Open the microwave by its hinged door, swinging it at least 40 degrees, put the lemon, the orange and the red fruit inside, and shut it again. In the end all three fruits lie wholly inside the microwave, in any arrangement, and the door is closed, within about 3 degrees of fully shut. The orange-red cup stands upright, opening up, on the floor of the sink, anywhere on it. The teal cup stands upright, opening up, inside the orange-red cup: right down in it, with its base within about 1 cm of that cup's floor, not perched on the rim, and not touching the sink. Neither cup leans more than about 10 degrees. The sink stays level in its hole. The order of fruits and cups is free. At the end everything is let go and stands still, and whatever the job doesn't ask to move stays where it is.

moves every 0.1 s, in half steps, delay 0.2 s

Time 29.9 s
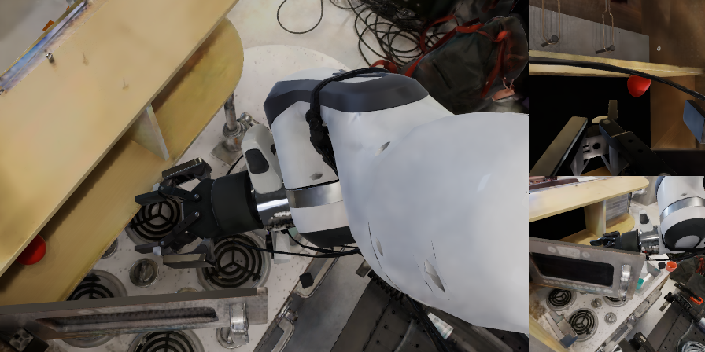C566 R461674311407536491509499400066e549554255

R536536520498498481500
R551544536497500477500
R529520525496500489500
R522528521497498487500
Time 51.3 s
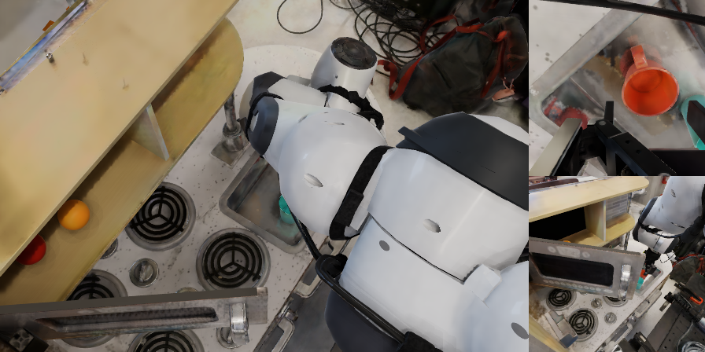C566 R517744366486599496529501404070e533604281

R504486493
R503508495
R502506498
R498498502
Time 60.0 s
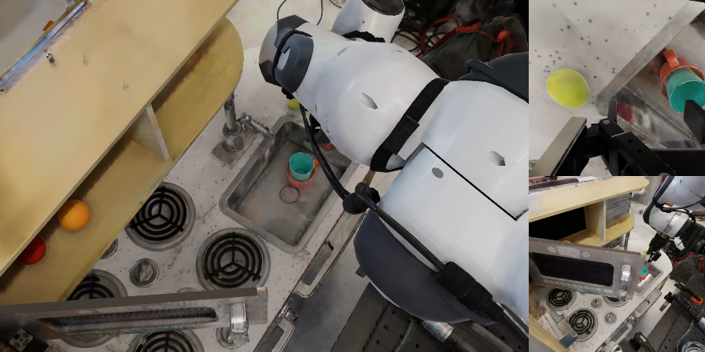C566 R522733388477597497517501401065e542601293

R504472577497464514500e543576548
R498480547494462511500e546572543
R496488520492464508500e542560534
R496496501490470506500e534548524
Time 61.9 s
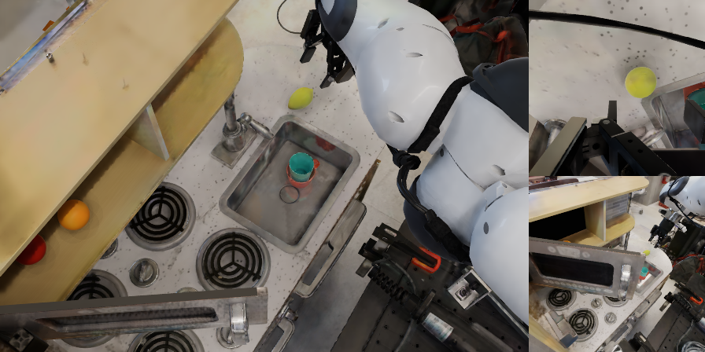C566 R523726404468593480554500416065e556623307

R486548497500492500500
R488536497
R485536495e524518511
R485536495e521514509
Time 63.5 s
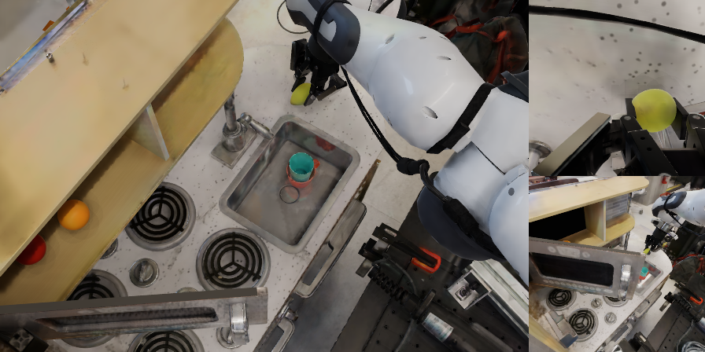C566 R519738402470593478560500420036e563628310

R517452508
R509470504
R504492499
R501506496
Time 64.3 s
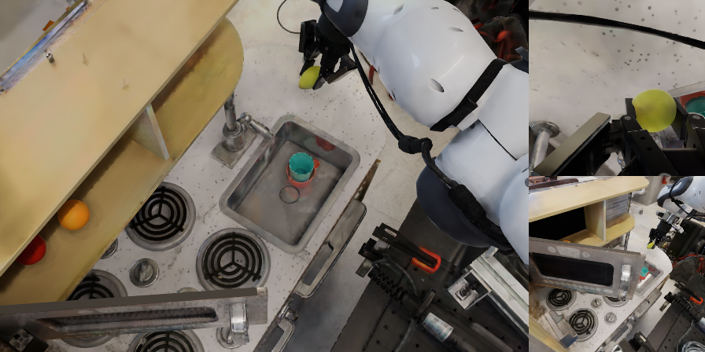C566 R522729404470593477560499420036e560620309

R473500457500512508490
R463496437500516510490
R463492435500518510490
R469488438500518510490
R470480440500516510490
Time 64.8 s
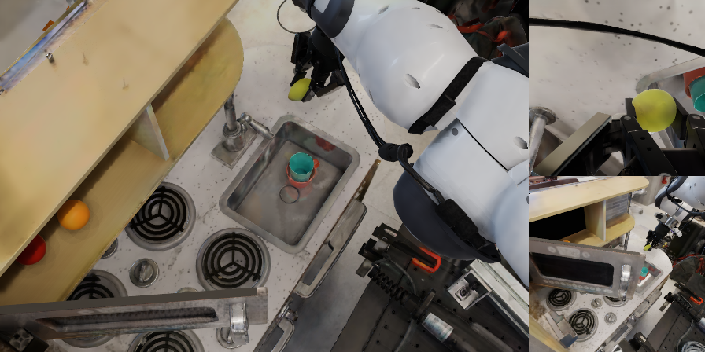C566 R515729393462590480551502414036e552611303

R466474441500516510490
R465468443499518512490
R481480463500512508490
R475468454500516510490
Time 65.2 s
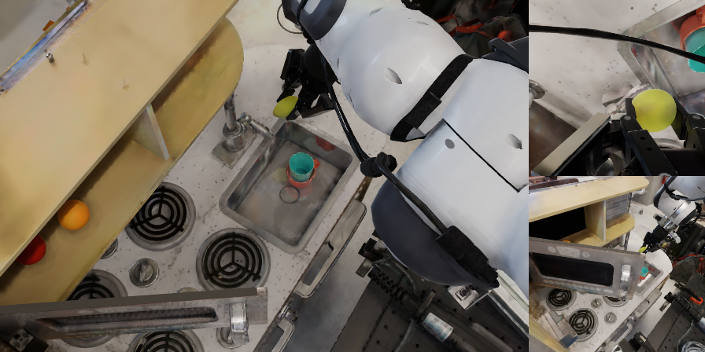C566 R508724382453587484540505408036e545598295

R461450436499522514490
R449430413499526516490
R449430413499526514490
R454438420499528516490
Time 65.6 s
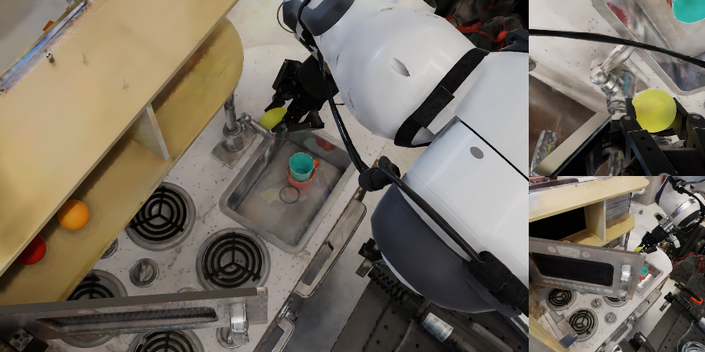C566 R500714369444582491526507404036e543584286

R458440421499528516490
R456436419500526516490
R453436418500526516490
R454436420500528516490
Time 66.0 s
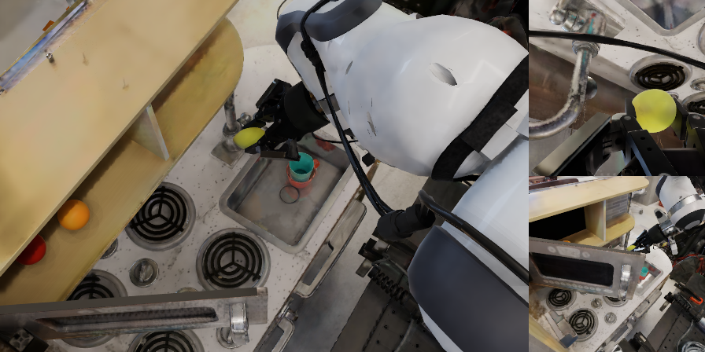C566 R490701353434575502506507400036e545567273

R456438423499528516490
R454436422499526516490
R454436422500526516490
R451438424500528516490
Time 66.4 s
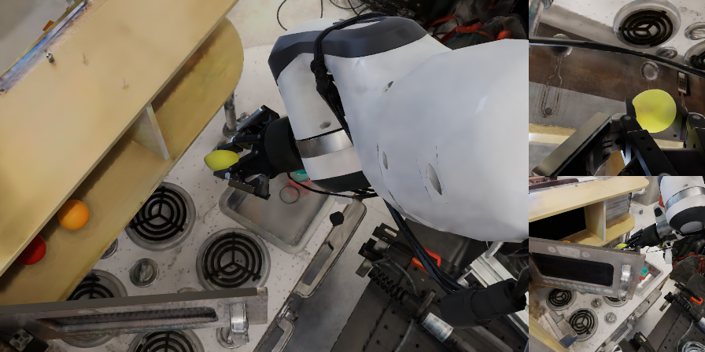C566 R480688336427567514485505401036e552554261

R447438425499528516490
R440456448499520512490e501490449
R439472472500516510490e480508453
R445486490501512506490
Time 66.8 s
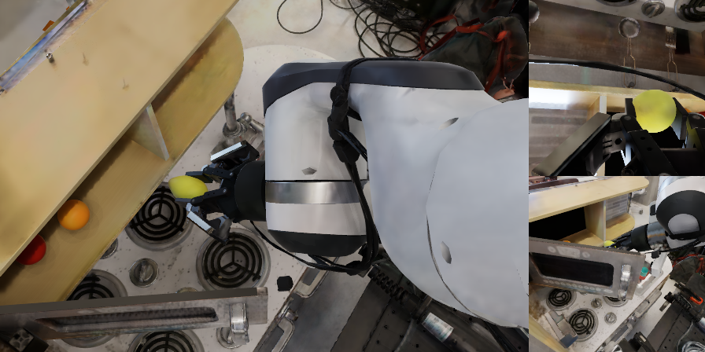C566 R469675321424559527468501405036e556548252

R443500506502508502490
R440506524
R436516529e441550481
R462514514e458536476
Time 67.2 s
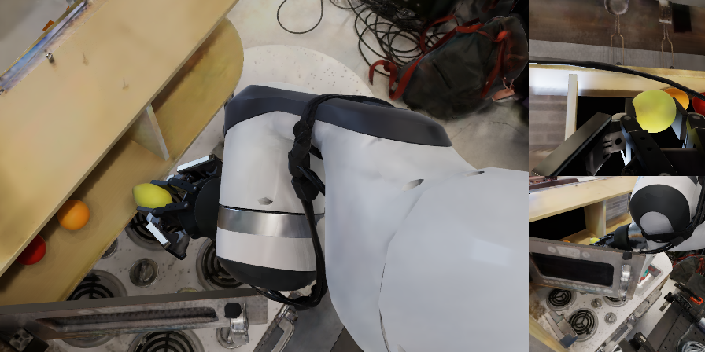C566 R457674321423556532462501407036e551552246

R469508510
R472504514
R468510524
R471514512
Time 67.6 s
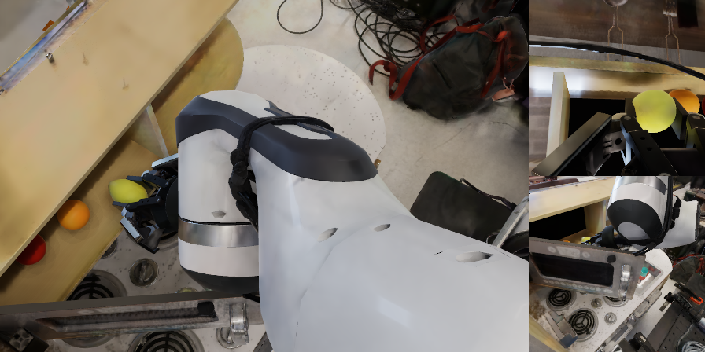C566 R450676324423556532462501407036e544558243

R482506506e482520488
R486502507e486516489
R486506507
R482508506
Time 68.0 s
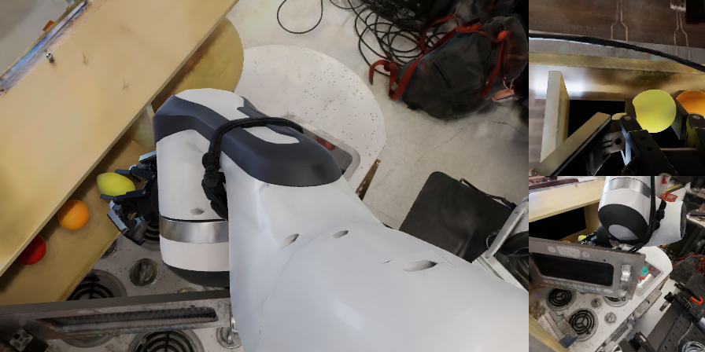C566 R446678325424556532462501407036e540562243

R486506509
R484506507
R484506507e486520491
R489506506e488516491
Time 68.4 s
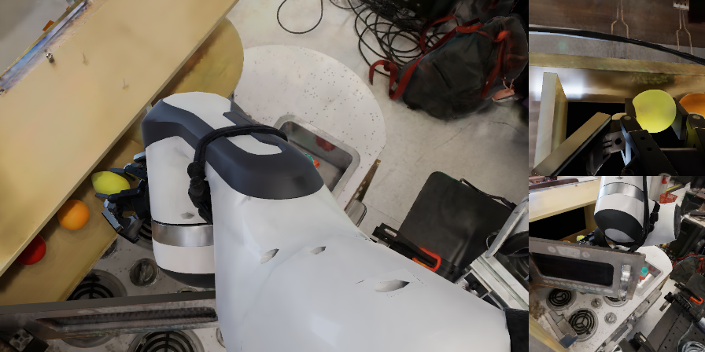C566 R444680326424556532462501407036e538564242

R493502503
R498500500500500502514
R500500502500500502512
R500500502500500502512
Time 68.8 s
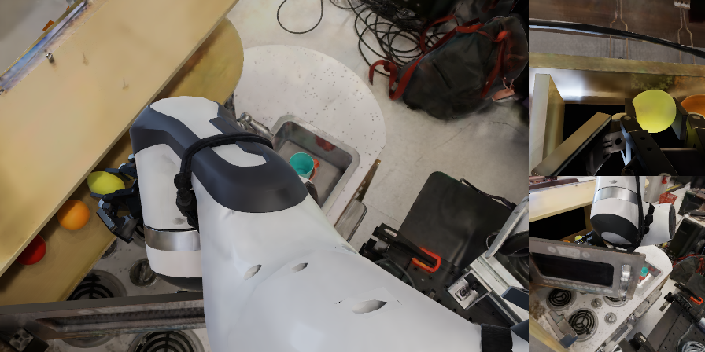C566 R442680327424556532462501407036e537566241

R500498502500500500506
hold
hold
hold
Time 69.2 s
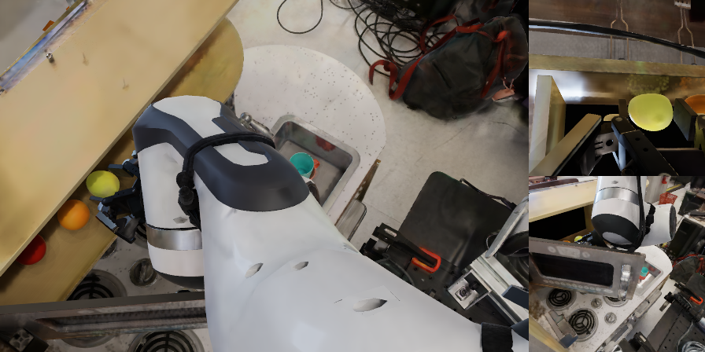C566 R442680327423556532462501407048e538565241

R518488494
R536476485
R557470476
R564472469
R561480473
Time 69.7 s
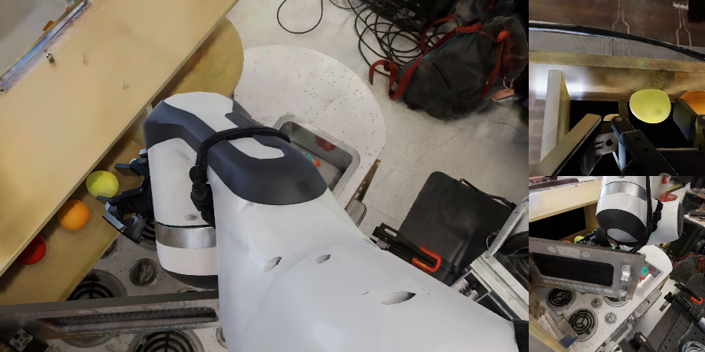C566 R448677325424557532462501408048e541561241

R558476470500498500500e545458481
R558474468498494498500e550456486
R558474461497492497500
R553458454495482493460
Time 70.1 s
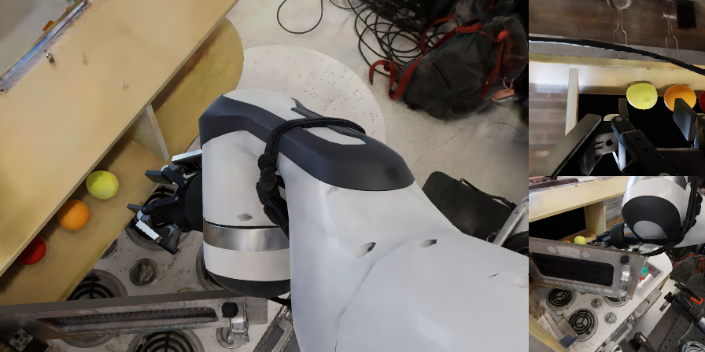C566 R461672319424557530464501407048e552551240

R550442450495474487460
R539432445492470482460
R528438449492470482465
R515460458491474484475
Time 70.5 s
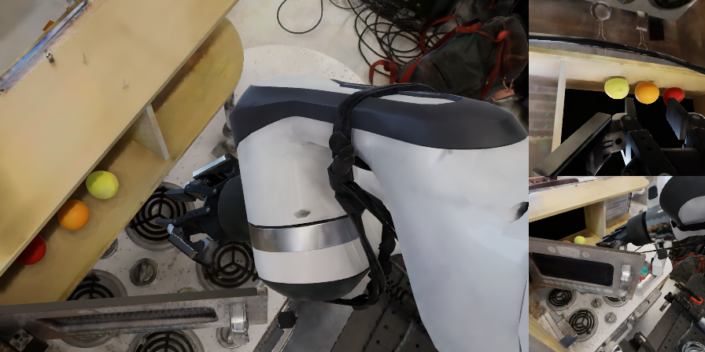C566 R470661310425564516479500402026e568541243

R513474468493482486484
R511478476496484489494
R512474474496484491500
R512472474494486490500
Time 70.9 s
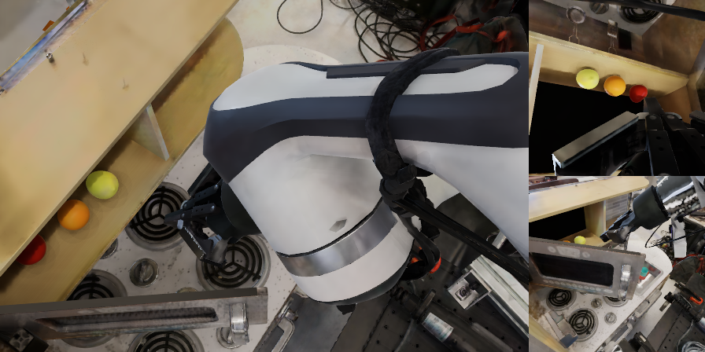C566 R473654303430572502494498400000e582536249

R512474474494486490500
R512476474496484489500
R512474474496484491500
R512474474494484490500
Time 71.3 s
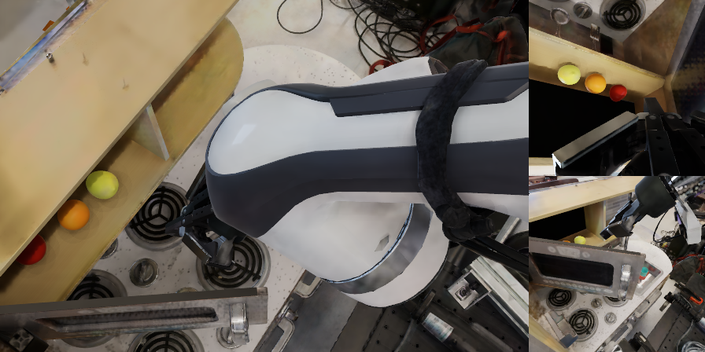C566 R474648298435576493505495400000e592534252

R512472474494484490500
R511474476496486489500
R512474474496486489500
R516464465495478487500
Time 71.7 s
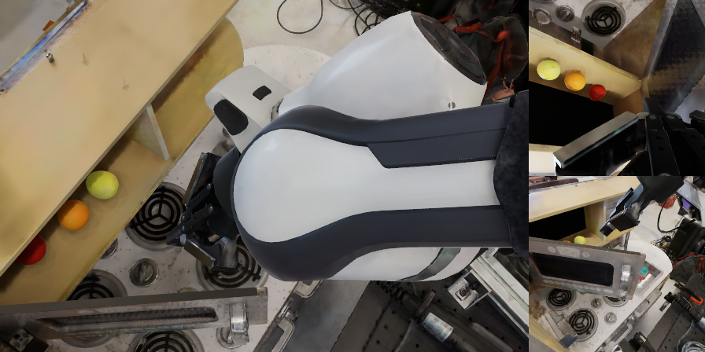C566 R476642293441579484515491402000e600534255

R520450457492472482500
R514462474494482489500
R508490493497496495500
R502512498
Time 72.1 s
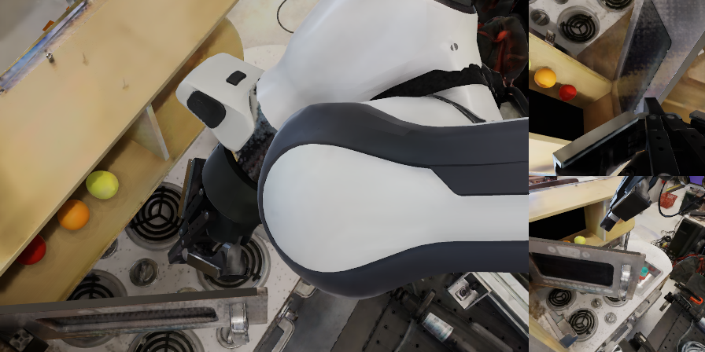C566 R479633287452583472529485406000e605534255

R498506498
hold
hold
hold
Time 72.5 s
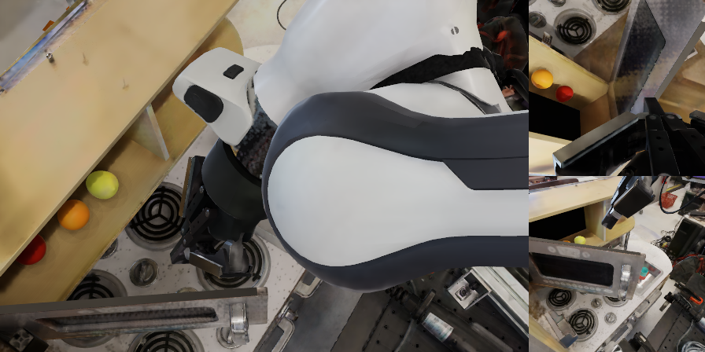C566 R479635287452583473528485405000e606534255

hold
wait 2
R503500476
R504500452
R507502432
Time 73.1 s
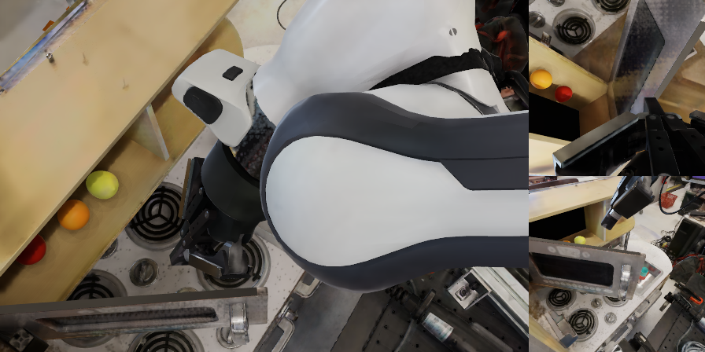C566 R479635286452583472529485405000e607534254

R509506430
R508506455
R504524474
R503544486
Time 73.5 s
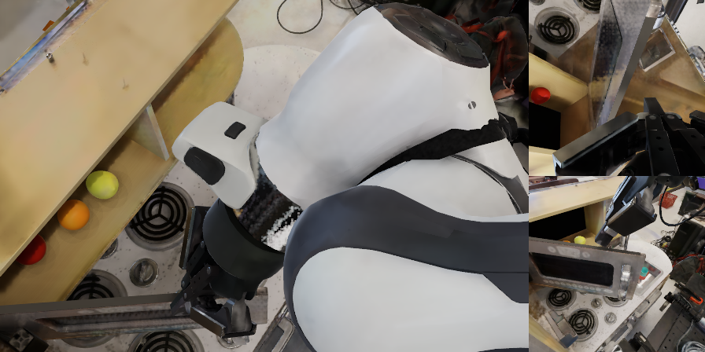C566 R480636272452583472529485405000e609534254

R500550502
R495538521
R493514552503506503500
R492506566503510503500
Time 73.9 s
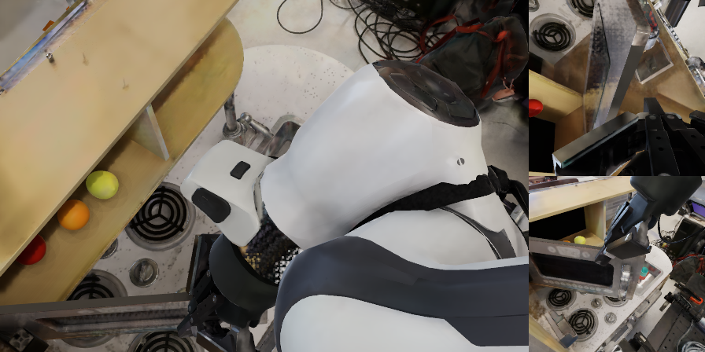C566 R480645273452584473528485405000e606533254

R492502554503510503500
R488504555503510503500
R485504560505514503500
R483506568506516501500
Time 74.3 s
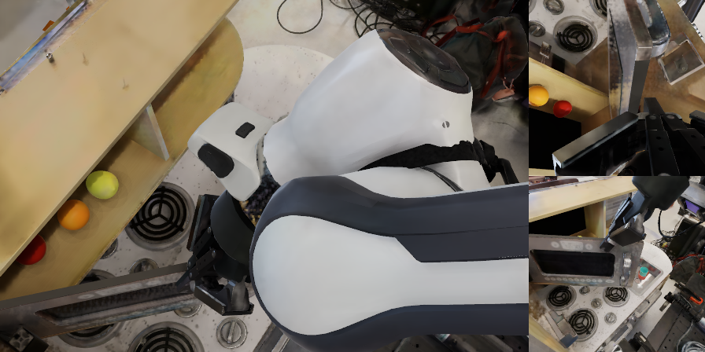C566 R479645284449583478522488403000e600534254

R476506560506516501500
R470504563505518503500
R471504559505518503500
R467506556506516501500
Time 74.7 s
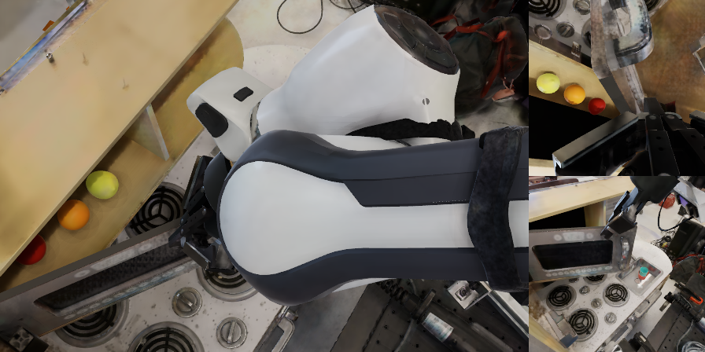C566 R474646298446583488509492401000e592534252

R461504557506516501500
R459506555506516501500
R463506545506514501500
R470502534503512503500
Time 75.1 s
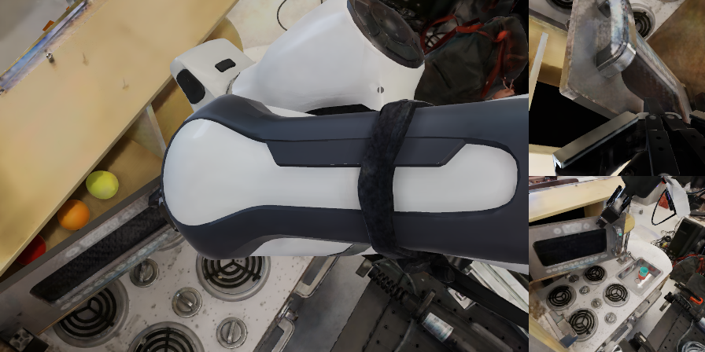C566 R467648310444583498498496400000e581536250

R473500529503510503500
R481502522502506500500
R484502517502504500500
R487500513502504500500
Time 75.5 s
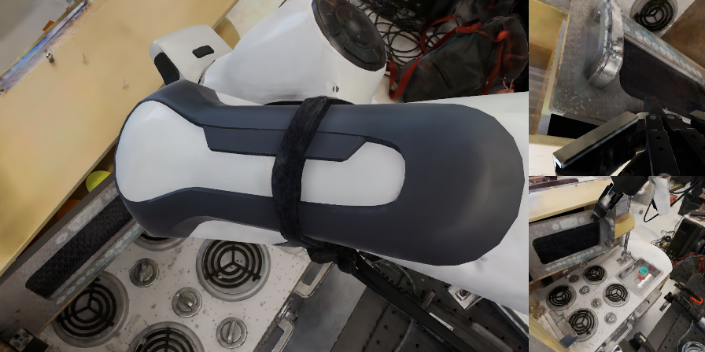C566 R462649315443582504491499400000e573539248

R487500513502504500500
R487500512502506500500
R487502512
R487502512500504500500
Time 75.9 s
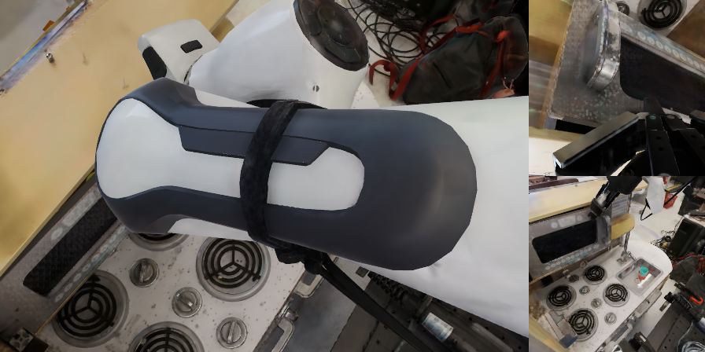C566 R459649318443582506488500401000e569540247

R490502510
R495500505
hold
hold
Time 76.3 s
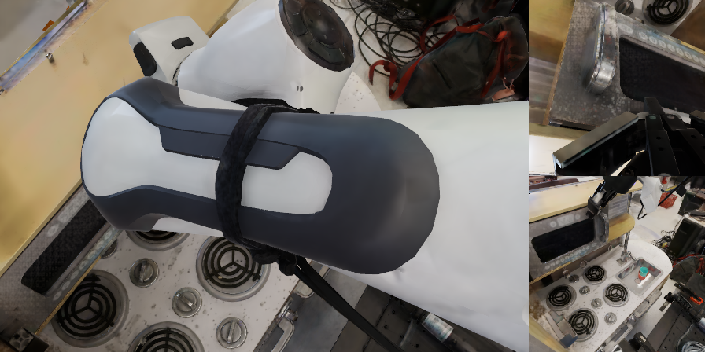C566 R457649319443582507487500401000e567541246

hold
R510484494500502500540
R519470488502502500540
R536448477502500500540
